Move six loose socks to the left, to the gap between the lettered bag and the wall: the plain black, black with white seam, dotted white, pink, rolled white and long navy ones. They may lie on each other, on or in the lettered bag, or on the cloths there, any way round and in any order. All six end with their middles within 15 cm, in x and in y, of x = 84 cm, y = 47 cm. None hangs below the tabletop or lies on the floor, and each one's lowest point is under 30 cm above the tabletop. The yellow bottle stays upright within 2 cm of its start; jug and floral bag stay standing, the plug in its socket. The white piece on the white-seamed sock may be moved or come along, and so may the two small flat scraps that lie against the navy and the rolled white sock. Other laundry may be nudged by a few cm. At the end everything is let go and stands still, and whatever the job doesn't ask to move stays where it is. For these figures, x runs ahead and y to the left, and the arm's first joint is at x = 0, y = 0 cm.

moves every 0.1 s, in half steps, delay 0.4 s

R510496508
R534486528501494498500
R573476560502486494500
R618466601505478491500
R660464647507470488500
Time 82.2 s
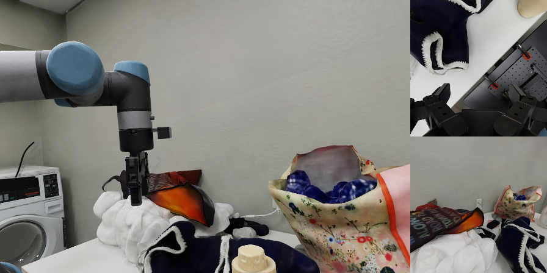C501 R461537392500600501508501400085

R692470692508462486500
R656482663507470488500
R664498692507466488500
R667518719508464486500
R630520679506470490500
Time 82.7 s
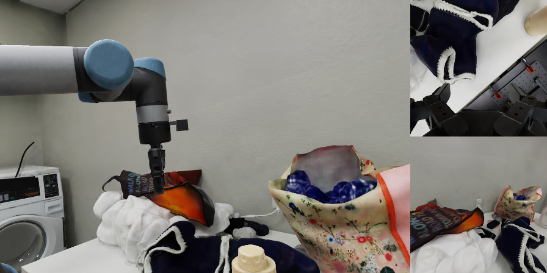C501 R473533402504600503516502401085

R632538703507468488500
R623556715509468488500
R595550672505474491500
R587560675505474491500
R570560658505476491500
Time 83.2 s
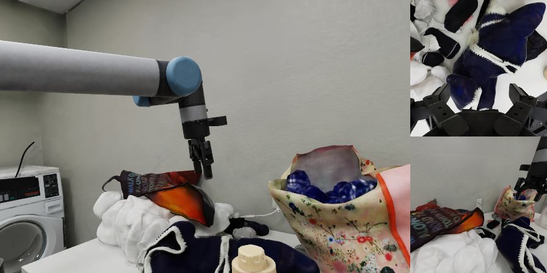C501 R499532431510599508533504406085

R554554632505482493500
R537540594504486495500
R520528559503492499500
R509518531
R504510517
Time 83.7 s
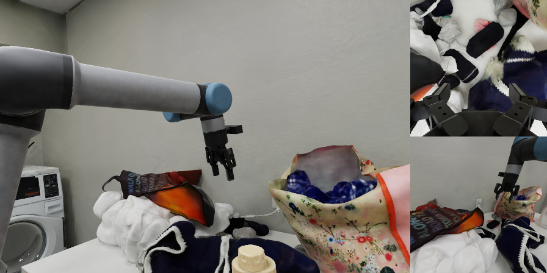C501 R513539456514598512545505411085

R501508509
R500506504
R499504502
hold
hold
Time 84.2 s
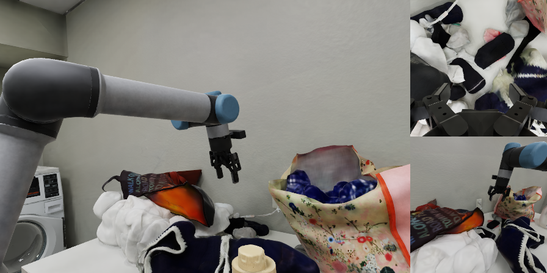C501 R517543467515598515550506414085

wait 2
R502508501498504499500
R512528509497512501500
R524558520495526502500
R538594534492542505500
R551630545489556506500
R559660553487568506500
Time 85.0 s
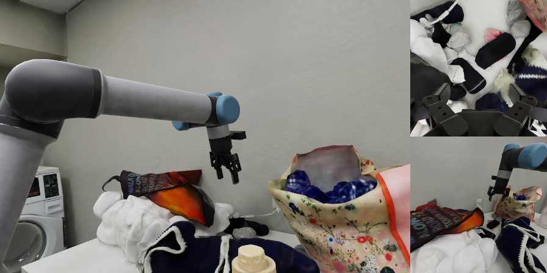C501 R517544468514598515550506414085

R561684558486576503500
R558698556485580501500
R550700554484578498500
R542688546484572496500
R533664536487562495500
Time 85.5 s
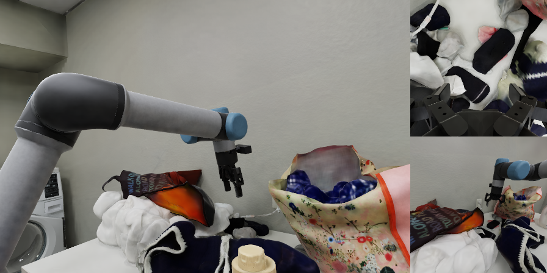C501 R523559473514599507530503405085

R524626526491548495500
R515582517495532496500
R509548510497518497500
R504524506499510497500
R503512503
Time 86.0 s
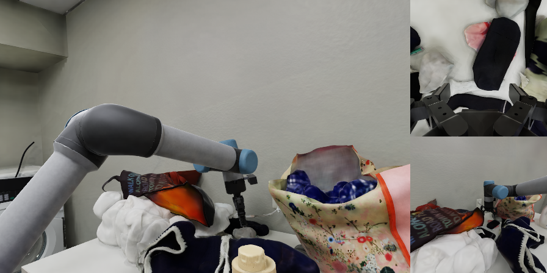C501 R530587480514599493492495400085

R502504501
hold
hold
hold
hold
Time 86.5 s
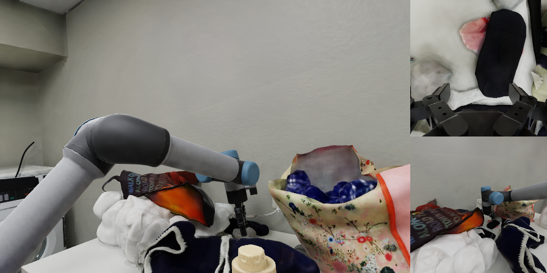C501 R531595482515598490482493402085

hold
R499514497499500502460
R500526496499500502460
R500536494499498502460
R500544494
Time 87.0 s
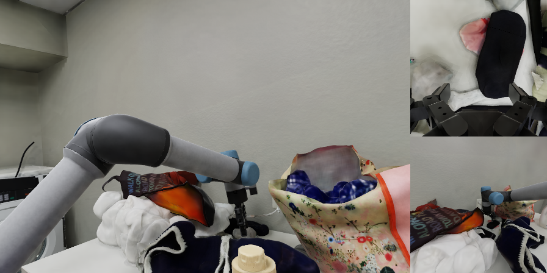C501 R532595482515598490481493402085

R501548492500498500463
R502550490500498500477
R502550490500500500490
R502542490500500500491
R501530492499500502462
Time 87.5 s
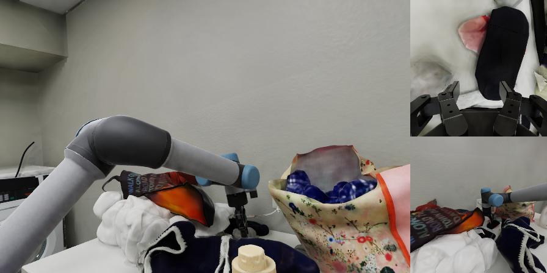C501 R531599482515598490481493402052

R502518494499500502464
R502510494499500502464
R502506494499500502464
R501506496500500500476
R500504496500500500490
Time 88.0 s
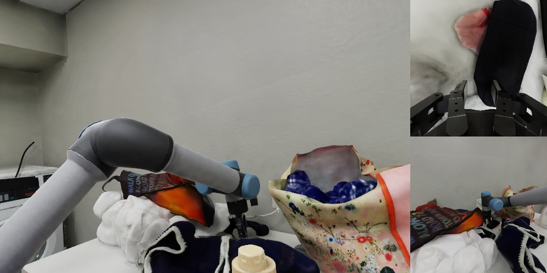C501 R531605481515598490482493402036

R499504497500500500491
R499502497500500500491
hold
hold
hold
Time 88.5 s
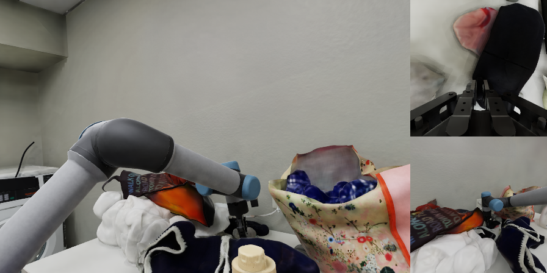C501 R531606481515598490482493402009

hold
R502486501
R502474501
R502462501
R502450501
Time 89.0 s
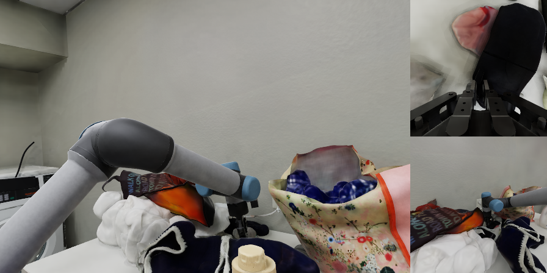C501 R531606480515598490482493402009

R501442503
R503438503
R503434503
R503436503
R503446503
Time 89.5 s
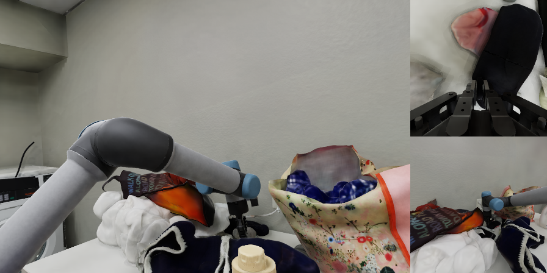C501 R531605480514598490482492402009

R502458505
R502468505
R502476505
R502480505
R502482505
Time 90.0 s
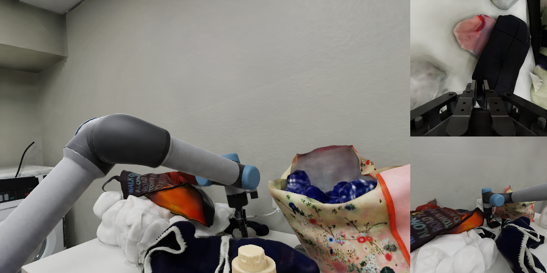C501 R531598480514598489482492402009

R502484505
R503488503
R501492503
hold
hold
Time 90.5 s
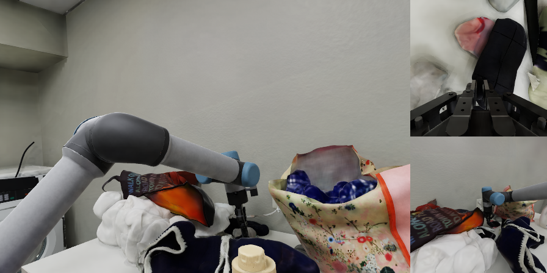C501 R531596480514598490482492402009

hold
R498504499
R498504499
R498504499
hold
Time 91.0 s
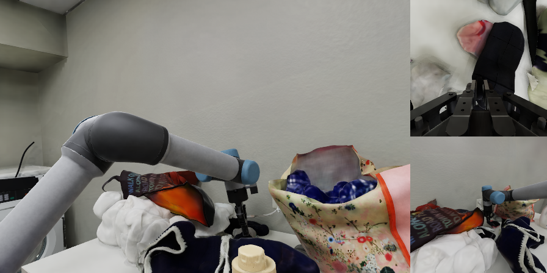C501 R532594480515598490482493402009

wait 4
R505472508502494501491
R516392525508480501491
R523280541516460502491
R520292538516462502491
R514206535522448500491
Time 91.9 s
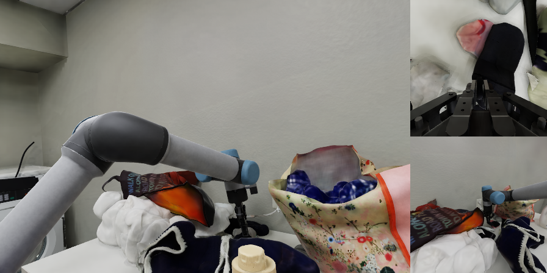C501 R531594480515598490482493402009

R508268523518460498491
R494210515521448495491
R493276508517460496491
R479250498519456495491
R475282493517462494491
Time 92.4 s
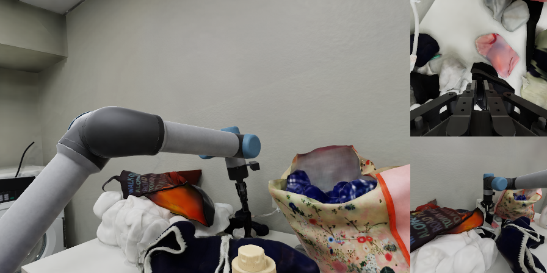C501 R534569485515599499498499400009

R480334490513472494491
R487388491508482495491
R492434493505490498491
R498464495503494499491
R500478496
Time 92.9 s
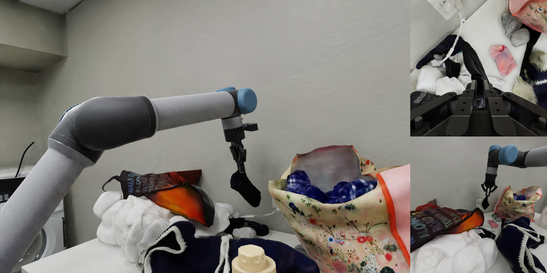C501 R532534487515598512521509403009

R501486496
R503490497
R503494497
hold
hold
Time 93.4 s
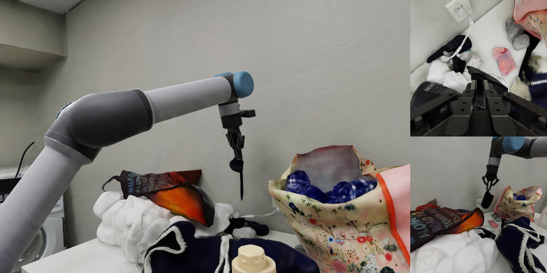C501 R530524486515598515527511404009

hold
hold
R491508546504490495491
R463520653515460484491
R408540788527424470491
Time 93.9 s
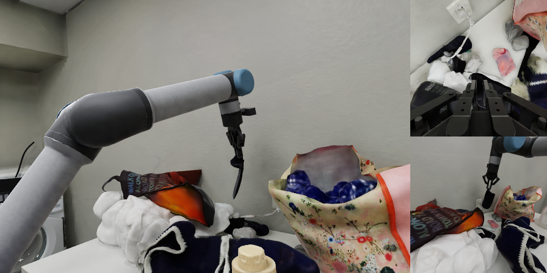C501 R530522486515598516528511405009

R412540768526428471491
R424536713519444477491
R375546763524428471491
R397540700519446477491
R347550752524428471491
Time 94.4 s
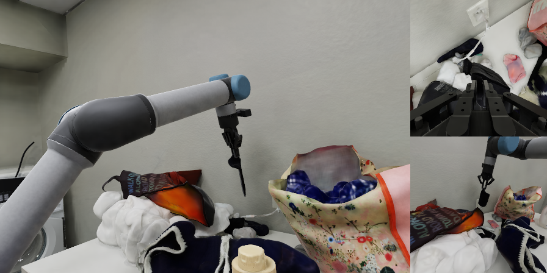C501 R527523501518595523541514410009

R375544692519444477491
R374542677519448479491
R408534621512464485491
R437528579508478490491
R463522546504488495491
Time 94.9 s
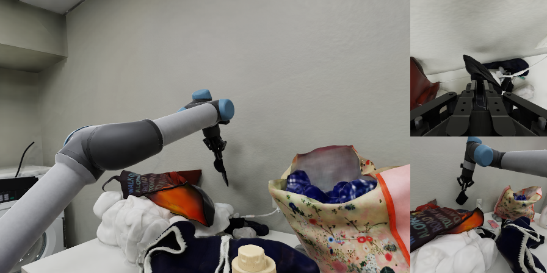C501 R513527533521589540568516428009

R480518524501494498491
R488516515
R492516510
R495516507
R497512503
